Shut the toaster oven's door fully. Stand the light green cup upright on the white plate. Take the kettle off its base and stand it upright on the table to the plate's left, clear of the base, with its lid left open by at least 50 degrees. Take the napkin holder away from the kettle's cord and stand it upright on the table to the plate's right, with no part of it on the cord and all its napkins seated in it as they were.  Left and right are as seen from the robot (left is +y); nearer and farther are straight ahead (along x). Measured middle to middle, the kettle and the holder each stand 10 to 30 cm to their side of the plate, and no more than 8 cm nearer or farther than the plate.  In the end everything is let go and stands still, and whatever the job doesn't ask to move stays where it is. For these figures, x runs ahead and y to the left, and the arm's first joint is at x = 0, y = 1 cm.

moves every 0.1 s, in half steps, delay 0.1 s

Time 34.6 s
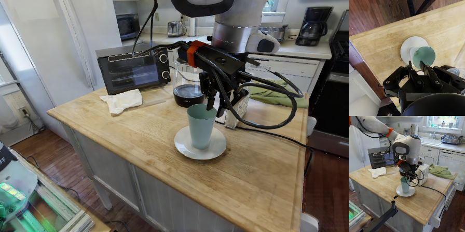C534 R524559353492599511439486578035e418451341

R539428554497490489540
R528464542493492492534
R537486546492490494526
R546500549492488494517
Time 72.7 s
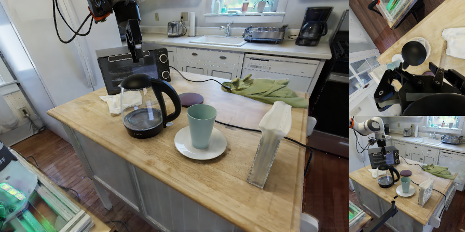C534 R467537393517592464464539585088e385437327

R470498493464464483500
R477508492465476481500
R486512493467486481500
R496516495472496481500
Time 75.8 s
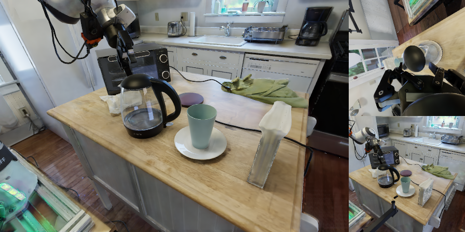C534 R462544392539570440461572558088e386439340

R509506478504496502500
R508494484506496501500
R506488485506496501500
R506478485505496503500
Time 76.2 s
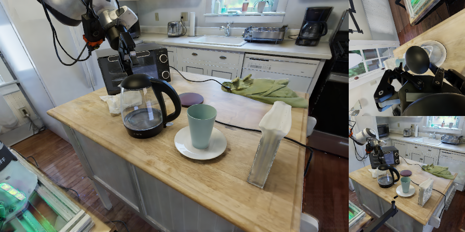C534 R464545389539569439462573557088e387439339

R507470483505496503500
R512454481504496505500
R516440479503496504500
R527428478
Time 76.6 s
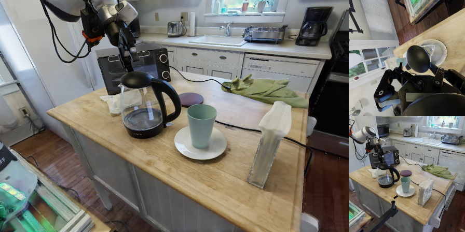C534 R465541389540570440462572559088e386439336

R536420478
R549424476
R559430474
R559446474
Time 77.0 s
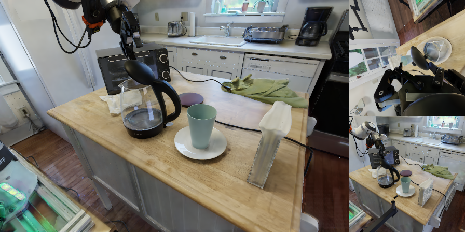C534 R470530387540570441462571559088e385438333

R556458475
R521462491
R490462506
R453448529
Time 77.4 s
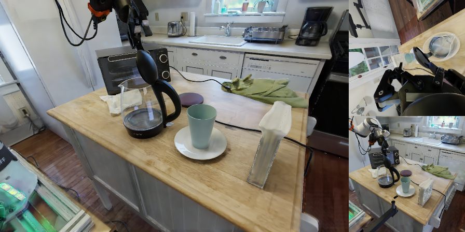C534 R477523385540571441463571560088e386438332

R424434550498496504500
R418436552500496504500
R424444546503498506500
R450468526503500506500
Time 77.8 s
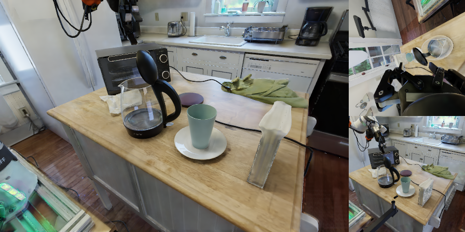C534 R469514392542568440462573557088e384438332

R470486509503502506500
R484500501503502506500
R486506497503502506500
R487506500503502506500
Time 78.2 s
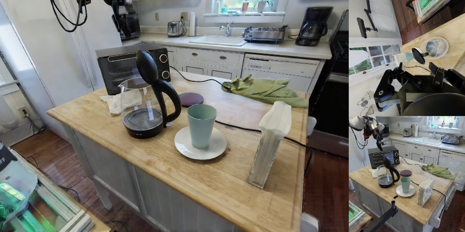C534 R466511394542569440462573557088e383438332

R488506498503502506500
R489504499503500506500
R492500498
R496498498
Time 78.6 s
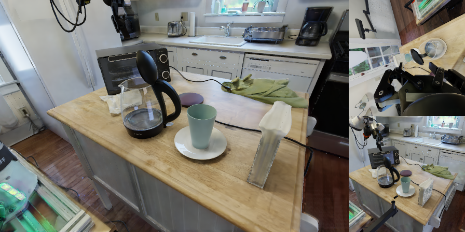C534 R465512394540570441461571558088e383438332

hold
hold
hold
hold
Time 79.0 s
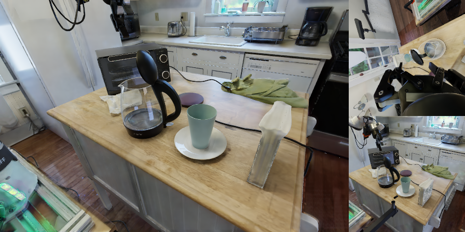C534 R464511394539571441460571559088e383437331

hold
R500504500
R500504500
R500504500
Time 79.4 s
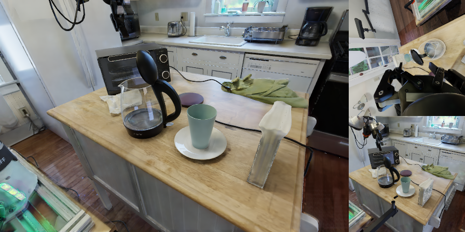C534 R464511394539571441460570558088e383437331

hold
hold
hold
hold
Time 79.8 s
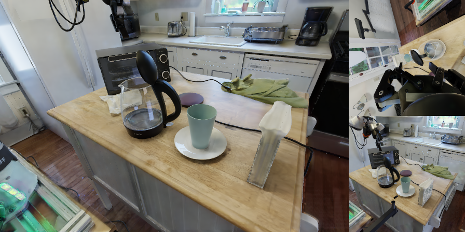C534 R464511394539571441460571558088e383437331

hold
hold
hold
hold
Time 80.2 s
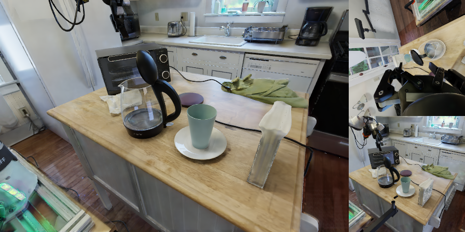C534 R464511394539571441460571558088e383437331

hold
hold
hold
hold
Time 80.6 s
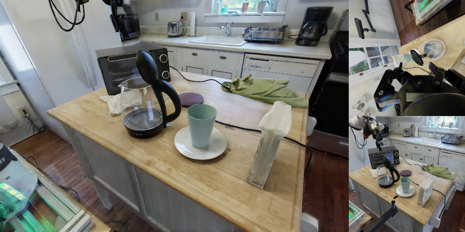C534 R464512394539571441460571558088e383437331

done
